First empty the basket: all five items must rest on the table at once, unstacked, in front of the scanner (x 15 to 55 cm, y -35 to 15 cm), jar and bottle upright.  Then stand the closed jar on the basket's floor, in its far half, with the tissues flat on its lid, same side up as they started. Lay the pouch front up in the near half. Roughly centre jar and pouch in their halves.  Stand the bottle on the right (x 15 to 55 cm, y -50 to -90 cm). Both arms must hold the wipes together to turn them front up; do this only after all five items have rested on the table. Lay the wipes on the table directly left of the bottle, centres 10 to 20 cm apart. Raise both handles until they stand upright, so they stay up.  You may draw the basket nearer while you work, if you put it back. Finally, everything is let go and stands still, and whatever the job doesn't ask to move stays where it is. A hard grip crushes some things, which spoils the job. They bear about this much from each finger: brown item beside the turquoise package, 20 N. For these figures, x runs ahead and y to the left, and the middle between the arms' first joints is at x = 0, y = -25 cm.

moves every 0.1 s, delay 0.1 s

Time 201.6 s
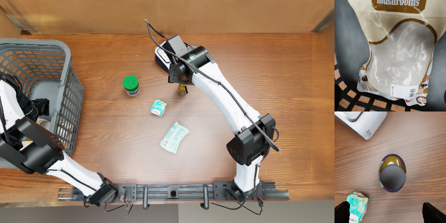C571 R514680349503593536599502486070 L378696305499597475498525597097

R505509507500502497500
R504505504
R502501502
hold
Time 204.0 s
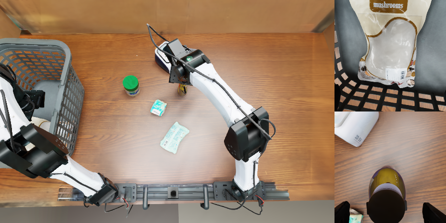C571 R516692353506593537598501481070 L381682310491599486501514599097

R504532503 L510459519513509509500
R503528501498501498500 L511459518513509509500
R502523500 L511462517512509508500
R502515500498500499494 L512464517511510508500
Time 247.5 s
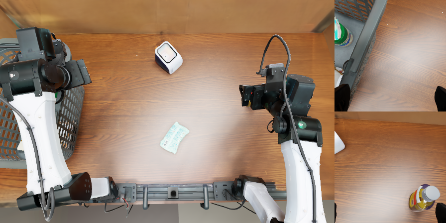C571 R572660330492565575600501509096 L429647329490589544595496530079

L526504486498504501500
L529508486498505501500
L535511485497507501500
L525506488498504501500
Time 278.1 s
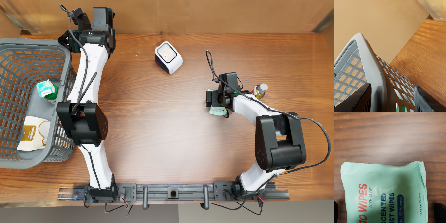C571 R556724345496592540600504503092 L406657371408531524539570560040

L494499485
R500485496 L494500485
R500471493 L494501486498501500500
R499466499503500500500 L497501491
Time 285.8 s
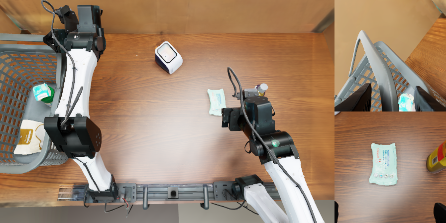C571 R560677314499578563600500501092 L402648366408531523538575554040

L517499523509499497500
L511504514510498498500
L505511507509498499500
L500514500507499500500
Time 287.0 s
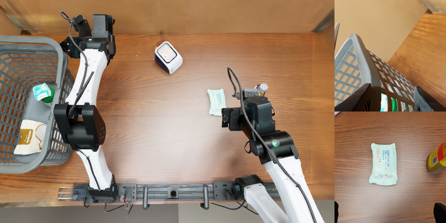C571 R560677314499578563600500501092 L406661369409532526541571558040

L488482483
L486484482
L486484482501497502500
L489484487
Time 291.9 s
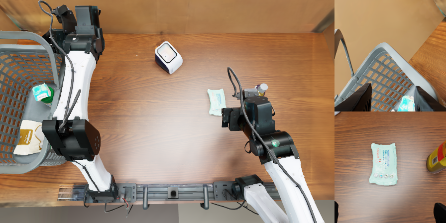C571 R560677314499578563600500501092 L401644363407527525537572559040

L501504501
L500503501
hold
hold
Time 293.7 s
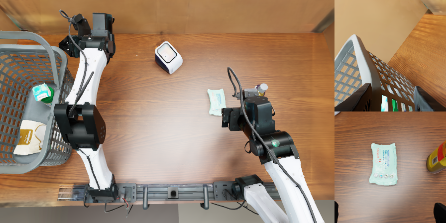C571 R560677314499578563600500501092 L406660369409532525541571558040

L490487482
L490486482
L490485483
L491485483
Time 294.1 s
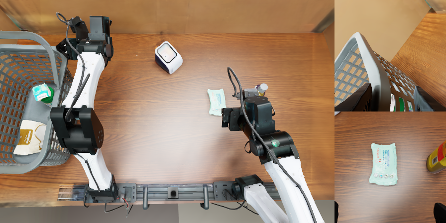C571 R560677314499578563600500501092 L404660367408531525540571558040

L492486484
L494486487
L495487490
L495487491
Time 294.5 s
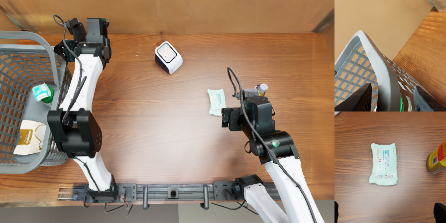C571 R560677314499578563600500501092 L403660365408531525540572557040

L495487491
L495487491
L497488492
L498493495
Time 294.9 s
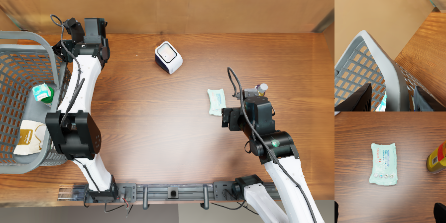C571 R560677314499578563600500501092 L402657363408531525540570559040

L499498498
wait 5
L500497500
L500494500
L500489499499500501500
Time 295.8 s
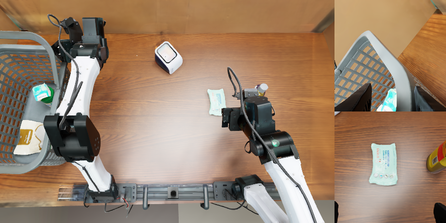C571 R560677314499578563600500501092 L402656362408531525540571559040

L499483500
L499476501501500501500
L498470501502500502500
L496463502504499504500
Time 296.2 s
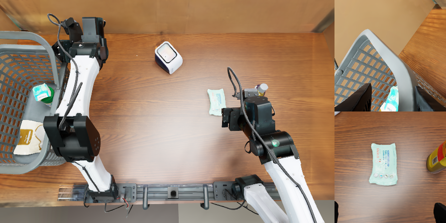C571 R560677314499578563600500501092 L402656362409534525542573554040

L495457501506499505500
L495461500506498505500
L495468498506497505500
L496475496504497504500
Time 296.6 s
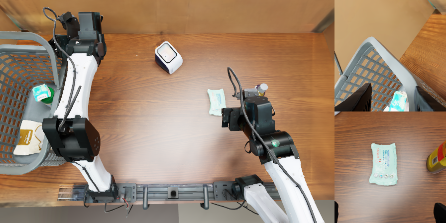C571 R560677314499578563600500501092 L401650363409531526540573555040

L498480498504498503500
L499481499504498502500
L499482499504498502500
L499487499504499502500
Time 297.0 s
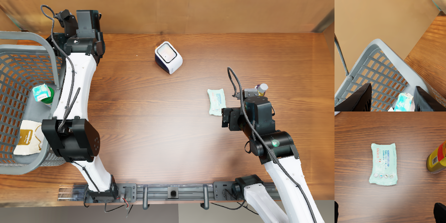C571 R560677314499578563600500501092 L401646363408529525539573557040

L500495499
L500498498
L500501498
L500502499
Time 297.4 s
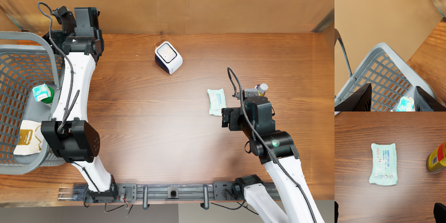C571 R560677314499578563600500501092 L400645363407528526538571559040

L500502499
L500502499
L500502499
L500502499
L500502500
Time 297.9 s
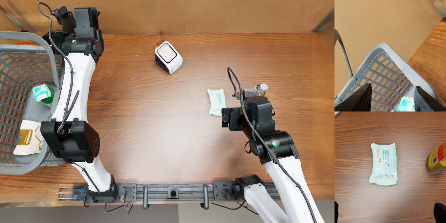C571 R560677314499578563600500501092 L400644362407527526538572559040

L500502500
L500502500
L500502500
hold
hold
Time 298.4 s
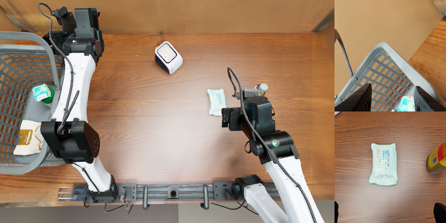C571 R560677314499578563600500501092 L400645362407527525537572558040

hold
L501495515501501499500
L502489528502502499500
L501477532506502499500
L500476528506502499500
L497472514506502498500
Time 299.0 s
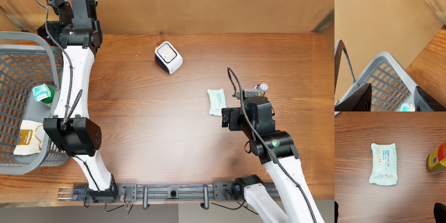C571 R560677314499578563600500501092 L400636368407526527537569562040

L495469504507501498500
L493472492509500497500
L493477486510499496500
L496488490506500496500
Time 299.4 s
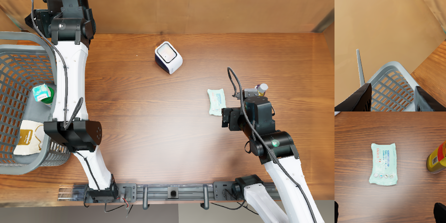C571 R560677314499578563600500501092 L398627365407525526536565567040

L499488495507501497500
L501489500507502497500
L501492502505502497500
L501493503505502497500
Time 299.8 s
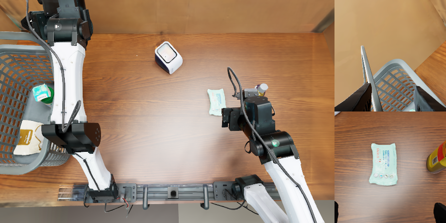C571 R560677314499578563600500501092 L398625363407525526536563569040

L501494504505502498500
L500501505502502498500
L500503504
L500503503
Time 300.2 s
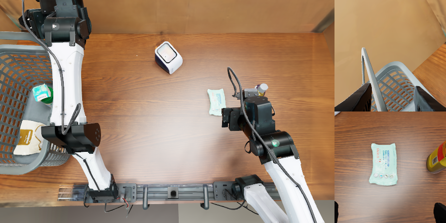C571 R560677314499578563600500501092 L398623363407525528538560571040

L500502502
L500502502
L500502501
L500502501
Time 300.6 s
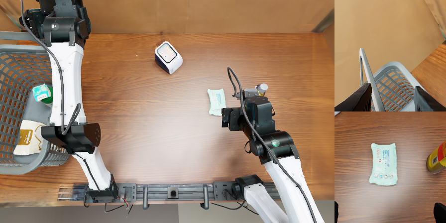C571 R560677314499578563600500501092 L398623363408526529539559571040

L500502501
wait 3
L500502501
hold
hold
L499506493
L499511486
L498514477
L498506469501500500500
L498500465503500500500
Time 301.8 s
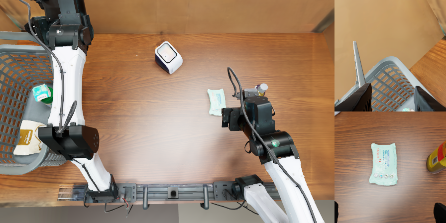C571 R560677314499578563600500501092 L398629361408526529539559571040

L497502465502499500500
L496492464506498499500
L495481462510497498500
L495473458516497497500
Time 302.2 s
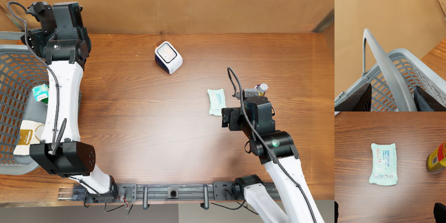C571 R560677314499578563600500501092 L396629351408526528538556574040

L495471454517496497500
L495479463513497498500
L496486467511497499500
L498493470510498499500
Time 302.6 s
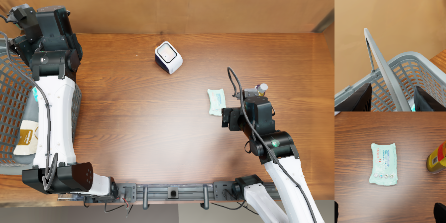C571 R560677314499578563600500501092 L395620341407524529537542583040

L498494470509498499500
L498494474507498499500
L498496477506498499500
L499498480506498499500
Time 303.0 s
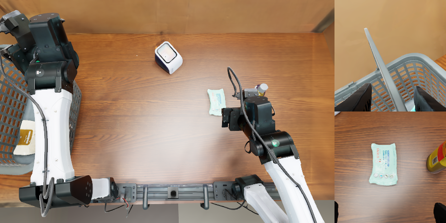C571 R560677314499578563600500501092 L394618335407522529536535586040

L499499480506498499500
L499500482506498499500
L499500482505498499500
L499499483505498499500
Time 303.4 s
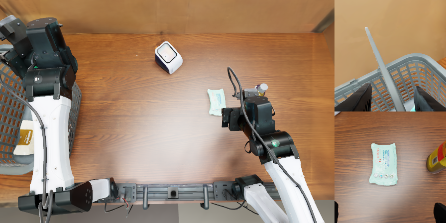C571 R560677314499578563600500501092 L394618331407522529535530589040

L499499482505498499500
L499500484504499499500
L499500487
L499501489
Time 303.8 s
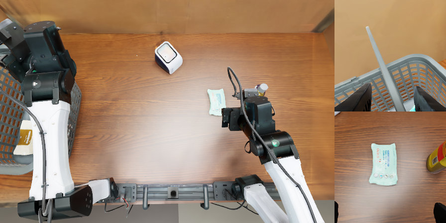C571 R560677314499578563600500501092 L393617329407522529534526590040

L500502491
L500502492
L500502492
L500501494
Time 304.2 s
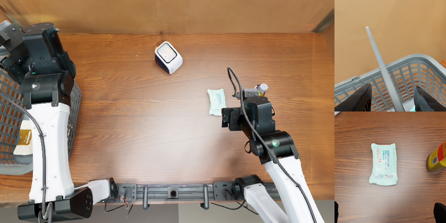C571 R560677314499578563600500501092 L393617328407522529534526590040

L500501497
hold
hold
hold
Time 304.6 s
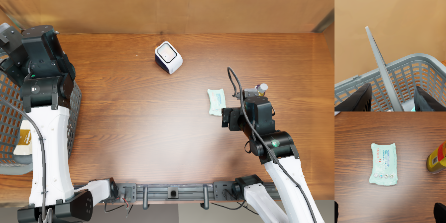C571 R560677314499578563600500501092 L393618327407522529534526591040

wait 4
L504492505505503499500
L508485511511507498500
L521475510516511494500
L533468506518515492500
L533469500514518491500
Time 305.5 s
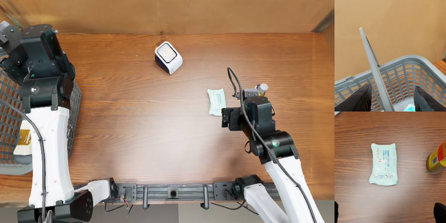C571 R560677314499578563600500501092 L397615329410524537542517589040

L526476494508519492500
L517489492498520494500
L513498494491522496500
L511503494487523497500
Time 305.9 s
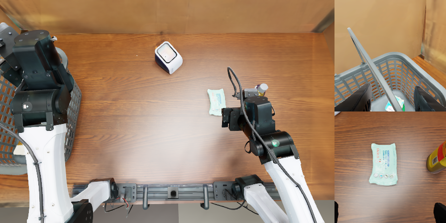C571 R560677314499578563600500501092 L403612325420530552558512581040

L511506493485524498500
L512508493485525499500
L512509492485526500500
L513513491484527500500
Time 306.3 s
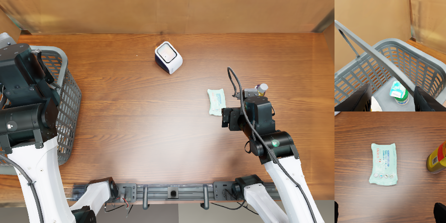C571 R560677314499578563600500501092 L403615320431541560571520568040

L513518491483527499500
L513524493483528498500
L513527494484529498500
L515528492485530497515
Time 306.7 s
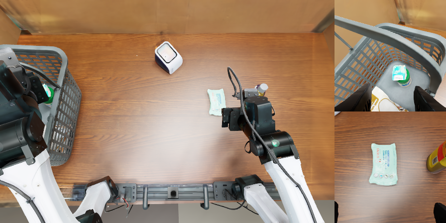C571 R560677314499578563600500501092 L403622313447555565584529545040

L516528491487531496515
L517529490490532493507
L517530489492533491500
L518530490496531489500
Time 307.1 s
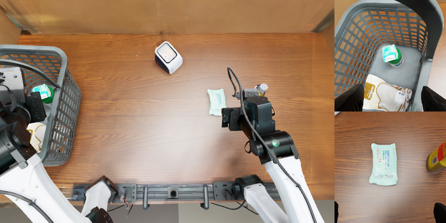C571 R560677314499578563600500501092 L403633305467569564594525522054

L517526495500529488500
L516521498502525489500
L512517502504520491500
L509515504504515492500
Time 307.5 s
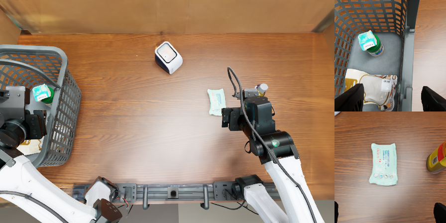C571 R560677314499578563600500501092 L405642300488573567599512503054

L508513503503512492500
L506511503502510492500
L504509503502508493500
L503508503502507494500
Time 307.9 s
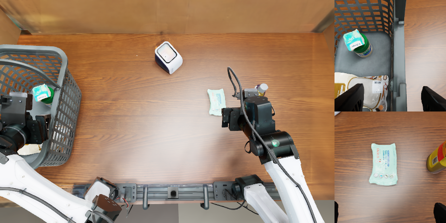C571 R560677314499578563600500501092 L406646299498573568600505497054

L503508502502506494500
L503508502502505494500
L503508503502505494500
L503505503502505496500
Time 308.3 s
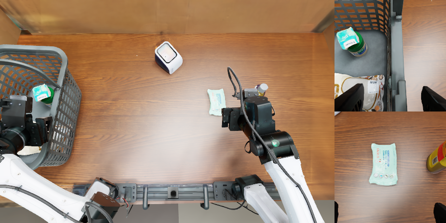C571 R560677314499578563600500501092 L406649298503573568600501495054

L503502504502504497500
L503501504502504497500
L503501504501503497500
L503501504501503497500
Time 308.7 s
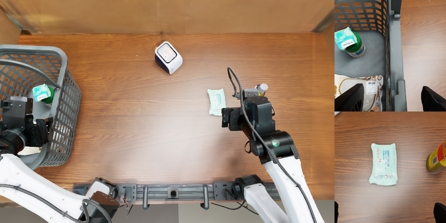C571 R560677314499578563600500501092 L406649298504572569600501494054

L502501504501503497500
L502500503501503498500
L502499502
L501498502
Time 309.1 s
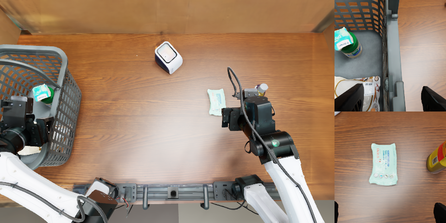C571 R560677314499578563600500501092 L407650299508572569600498492054

L500498501
hold
hold
hold
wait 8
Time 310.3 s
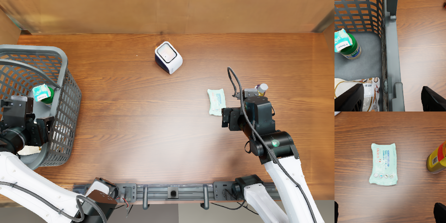C571 R560677314499578563600500501092 L407649299508572569600498491054

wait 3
L501509512500498500500
L502517523500497500500
L504521518498496497500
L505525513496493494494
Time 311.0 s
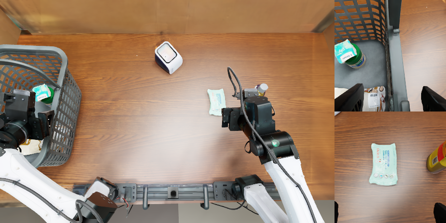C571 R560677314499578563600500501092 L407651306507570571599501489054

L502523512496493496494
L503524512496493497500
L502520507496494497500
L501519504496494497491
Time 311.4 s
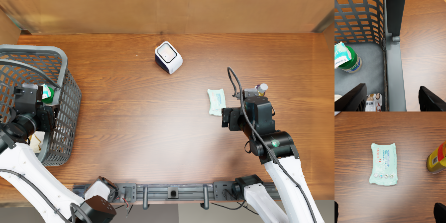C571 R560677314499578563600500501092 L408655311506570571600500492049

L500517503497495498491
L501518503497496498500
L501517503497497498500
L501517503497497499500
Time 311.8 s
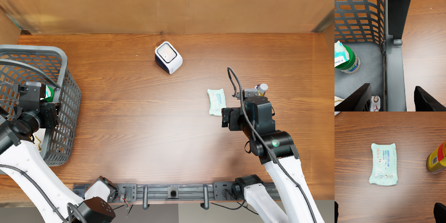C571 R560677314499578563600500501092 L408658314505570571600500493040

L500515501497497499500
L500517500497497498493
L500517501497498498493
L501516501497498498500
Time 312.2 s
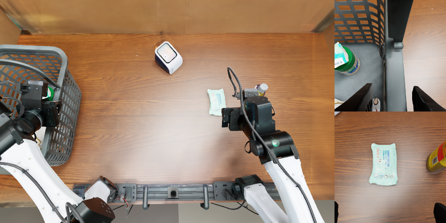C571 R560677314499578563600500501092 L408659315504570571600500494035

L500514500497498498491
L499514499497498498491
L499514498497498499500
L500513498497498499500
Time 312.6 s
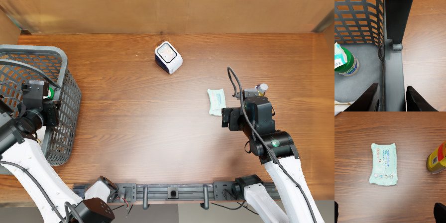C571 R560677314499578563600500501092 L408659316505570571600500494026

L500513498497498499500
L500509498498498499500
L499505499499498499493
L500504499499499500493
